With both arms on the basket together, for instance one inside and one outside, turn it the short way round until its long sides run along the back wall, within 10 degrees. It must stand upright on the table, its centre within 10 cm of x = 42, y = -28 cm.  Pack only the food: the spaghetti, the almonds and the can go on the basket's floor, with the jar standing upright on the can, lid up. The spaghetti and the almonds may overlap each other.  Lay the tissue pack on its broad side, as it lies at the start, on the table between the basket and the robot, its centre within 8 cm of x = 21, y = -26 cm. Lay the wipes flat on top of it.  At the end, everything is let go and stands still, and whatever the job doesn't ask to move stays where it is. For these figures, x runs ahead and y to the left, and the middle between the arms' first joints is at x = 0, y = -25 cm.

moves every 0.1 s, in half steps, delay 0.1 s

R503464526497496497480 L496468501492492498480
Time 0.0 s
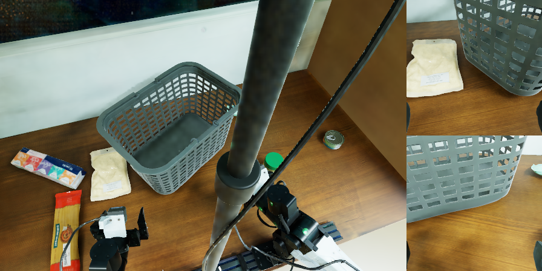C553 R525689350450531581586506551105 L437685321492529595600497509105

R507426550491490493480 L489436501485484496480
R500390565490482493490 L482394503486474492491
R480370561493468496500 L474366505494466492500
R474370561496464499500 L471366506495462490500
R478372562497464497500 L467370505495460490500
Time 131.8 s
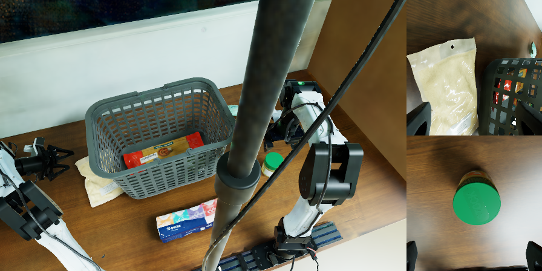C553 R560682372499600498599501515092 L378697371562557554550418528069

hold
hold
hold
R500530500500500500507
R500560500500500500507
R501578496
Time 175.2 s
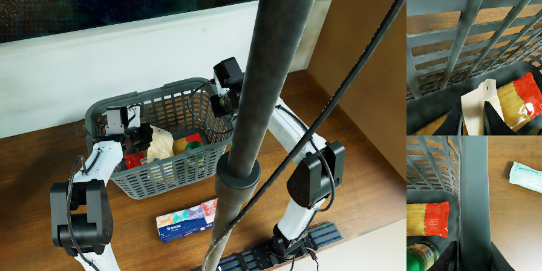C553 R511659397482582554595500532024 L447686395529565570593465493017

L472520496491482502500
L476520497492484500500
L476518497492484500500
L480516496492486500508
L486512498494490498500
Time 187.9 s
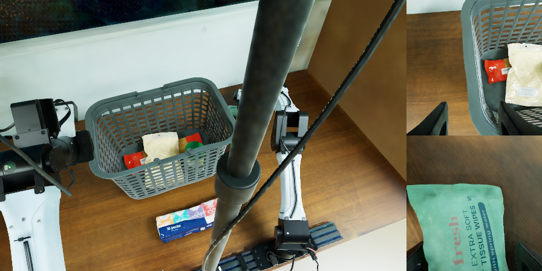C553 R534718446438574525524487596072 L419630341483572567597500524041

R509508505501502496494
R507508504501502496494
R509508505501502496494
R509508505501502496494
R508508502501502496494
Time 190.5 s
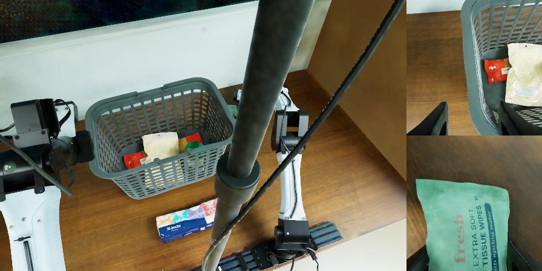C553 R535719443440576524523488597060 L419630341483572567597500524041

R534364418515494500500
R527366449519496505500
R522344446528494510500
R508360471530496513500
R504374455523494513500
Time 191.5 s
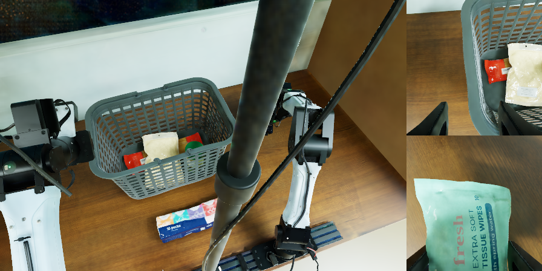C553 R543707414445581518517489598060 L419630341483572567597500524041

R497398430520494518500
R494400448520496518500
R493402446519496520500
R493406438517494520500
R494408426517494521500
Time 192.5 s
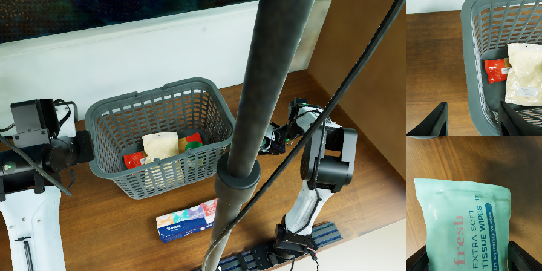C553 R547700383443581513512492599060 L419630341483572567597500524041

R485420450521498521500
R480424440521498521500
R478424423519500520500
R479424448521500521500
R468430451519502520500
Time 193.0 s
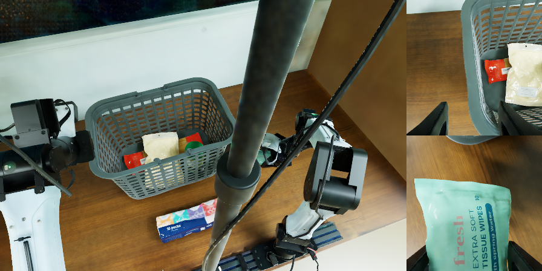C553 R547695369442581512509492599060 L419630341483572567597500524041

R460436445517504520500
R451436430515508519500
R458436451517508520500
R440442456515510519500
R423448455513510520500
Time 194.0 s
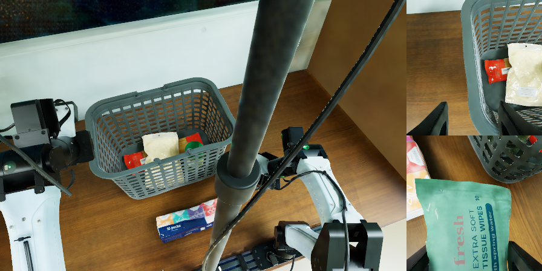C553 R529689349443579522510481598060 L419630341483572567597500524041

R435462467501514519500
R439466466499512518500
R432468462501508519500
R427464458503504520500
R428466452499502518500
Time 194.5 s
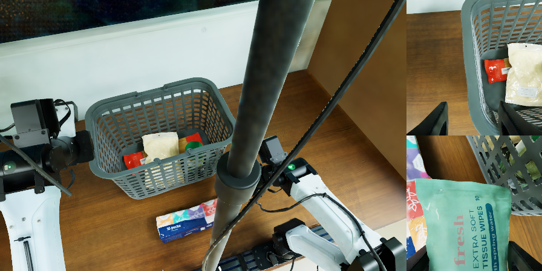C553 R515688342441577524508476597060 L419630341483572567597500524041

R428468452499500518500
R443468459499502518500
R444470457498500516500
R437468453498498516500
R450468463497498518500
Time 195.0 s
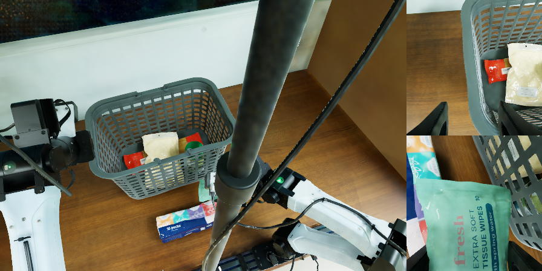C553 R502687334438576522502473596060 L419630341483572567597500524041

R454468466495500517500
R446468464497496518500
R436472455496492520500
R440476456496492520500
R451488461495494519500
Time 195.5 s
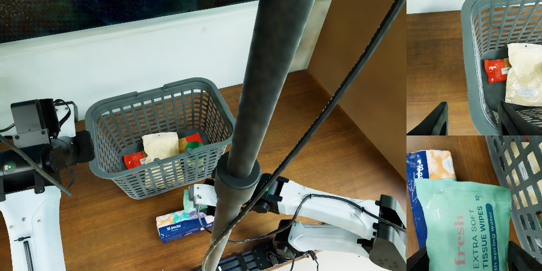C553 R491689328437575520497472596060 L419630341483572567597500524041

R462502464493494517500
R478512469492494514500
R485514471490494512500
R493512475490496512500
R494508477491496510500
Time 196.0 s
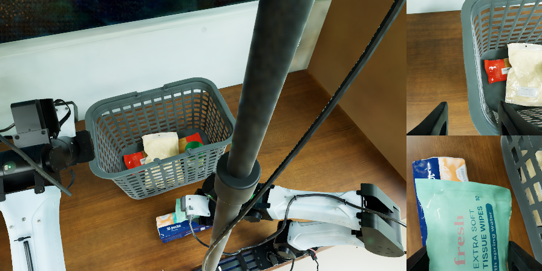C553 R487697324436575518494472596060 L419630341483572567597500524041

R493494481490496512500
R490488483490496514500
R490484485492496514500
R490486483490496514500
R490482483490496514500
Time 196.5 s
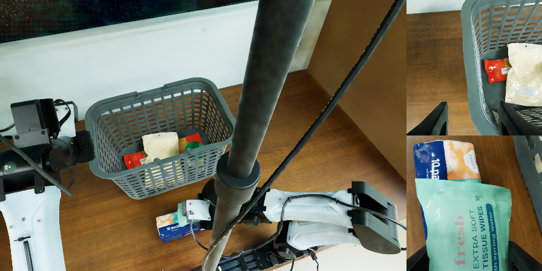C553 R488703323438577517493473596060 L419630341483572567597500524041

R488480484491496516500
R490484485490496514500
R492490483490496512500
R493492481488496511500
R495492482488496511500
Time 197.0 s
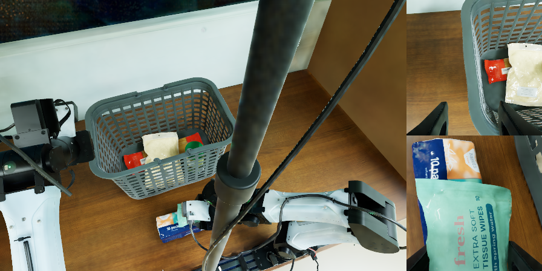C553 R487703324437575518494472596060 L419630341483572567597500524041

R497490480489496509500
R497490480489496509500
R497490480489496509500
R497488480490496507500
R499488481488496507500
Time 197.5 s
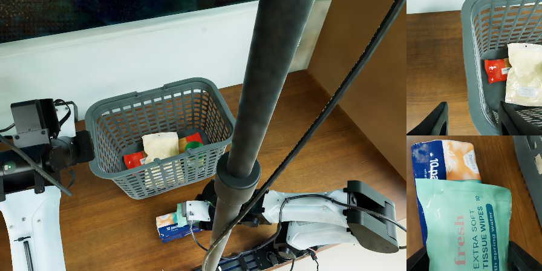C553 R487703324436575518494472596060 L419630341483572567597500524041

R499488483490496507500
R499490483490496505500
R498492487493496504500
R496492493496498505500
R496492499
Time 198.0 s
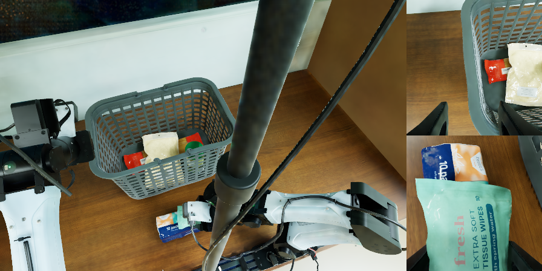C553 R488703321435575513493477597060 L419630341483572567597500524041

R495492503
R495492505
R495492505
R495492505
R496492505
R496494505
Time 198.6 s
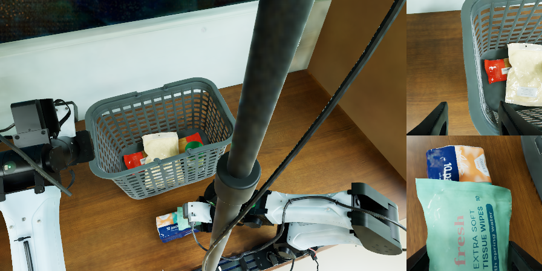C553 R488703321434574513493477597060 L419630341483572567597500524041

R497494503
R499496504
R499498504
R499498502
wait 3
R499498502500500500532
R499498502500500500532
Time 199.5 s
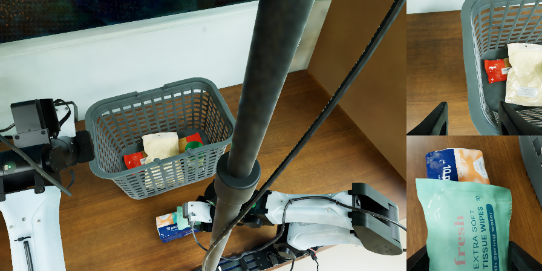C553 R487702321433573513493477597074 L419630341483572567597500524041

R499498502500500500517
hold
hold
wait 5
R502478501
R504460501
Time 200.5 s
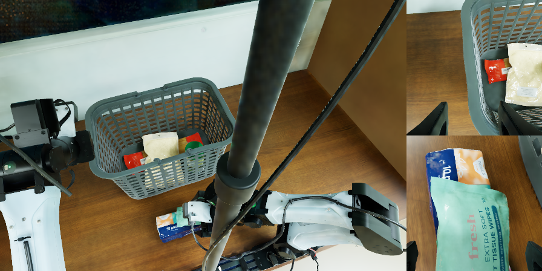C553 R488703321435575513493477597091 L419630341483572567597500524041

R507426504
R510408507
R532414511501502502500
R551428512499504502500
R563454512498506501500
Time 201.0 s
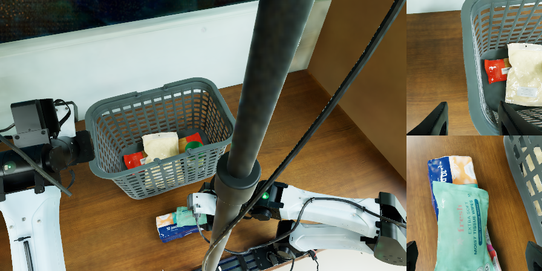C553 R495688323437576515497478597091 L419630341483572567597500524041

R557468510498504501500
R548480507496500501500
R525486501
R520488497498494501500
R520490495498494501500
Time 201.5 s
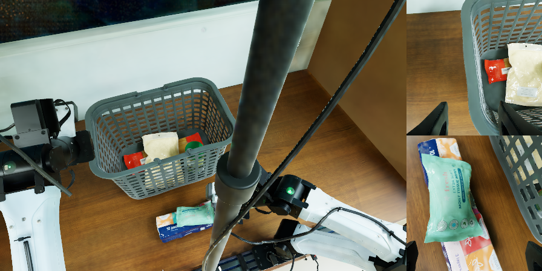C553 R506684325438577518503480598091 L419630341483572567597500524041

R521488500498496501500
R517488499
R513490498499494502500
R509490496499494502500
R509490496
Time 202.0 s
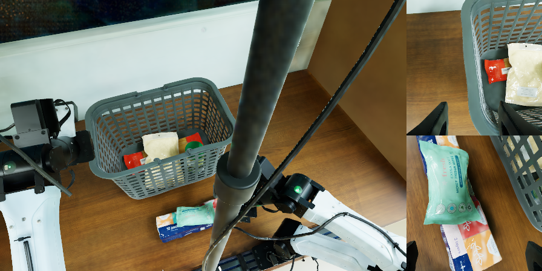C553 R511683326439577518504480598091 L419630341483572567597500524041

R511490497498496501500
R509490496
R502492494499494504500
R498492493499494504500
R496494493499494502500
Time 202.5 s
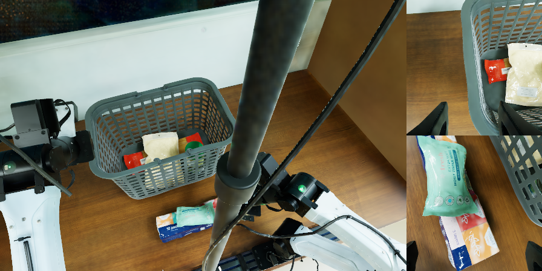C553 R513682327439577518505480598091 L419630341483572567597500524041

R495496495
R497496495
R497496495
R497498495
R497498497
hold
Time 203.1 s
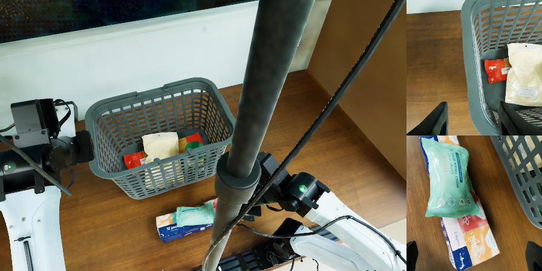C553 R513682326439577517503480598091 L419630341483572567597500524041

hold
hold
hold
hold
hold
hold
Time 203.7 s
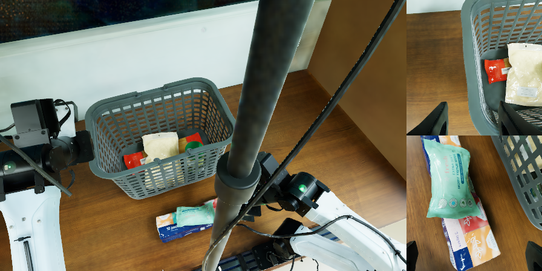C553 R513682326439577517503481598091 L419630341483572567597500524041

hold
hold
hold
hold
hold
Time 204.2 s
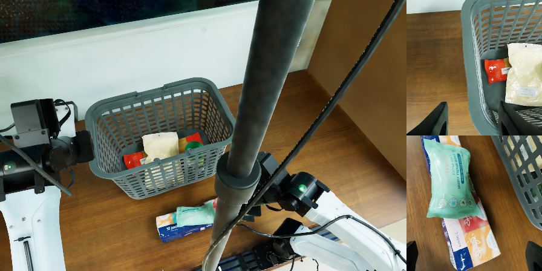C553 R513682326439577517503481598091 L419630341483572567597500524041

hold
hold
hold
hold
hold
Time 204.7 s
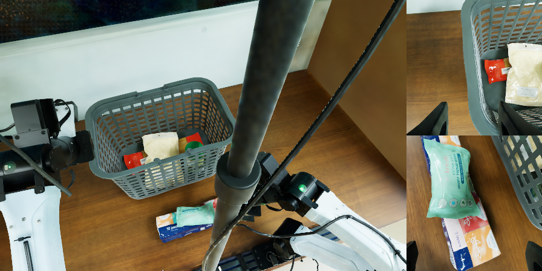C553 R513682326439577517503481598091 L419630341483572567597500524041

done
